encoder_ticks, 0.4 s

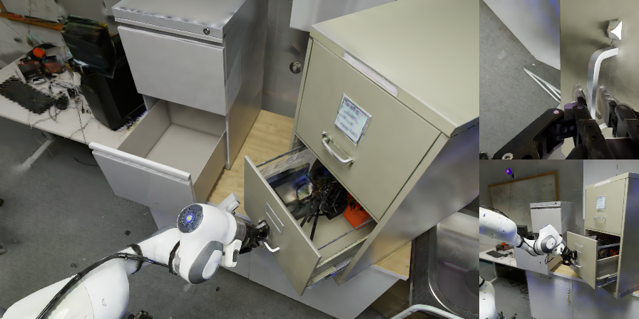R joints -28 -20 6 -142 -21 154 119, 511 -225 223, 44 -38 -82, 68 -46 57, 11. Camera 107 -351 1113, 57 29 -77, 45 -89 0
1728,1819,2117,430,1813,3799,3403,11

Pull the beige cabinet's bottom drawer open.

1755,1614,2162,299,1827,3670,3443,0
